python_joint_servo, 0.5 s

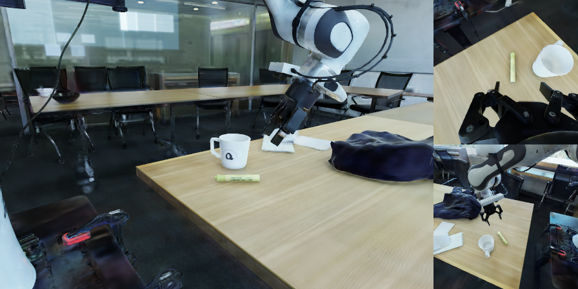R joints -8 46 10 -78 12 98 31, 611 69 117, -44 32 -84, 59 80 0, 90. Camera 68 -384 313, 60 74 -29, 78 -63 1
arm.servo_j([-0.142, 0.808, 0.170, -1.367, 0.205, 1.705, 0.542])
arm.gripper.move(0.090)

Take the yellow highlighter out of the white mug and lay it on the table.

arm.servo_j([-0.146, 0.794, 0.170, -1.391, 0.205, 1.717, 0.542])
arm.gripper.move(0.089)
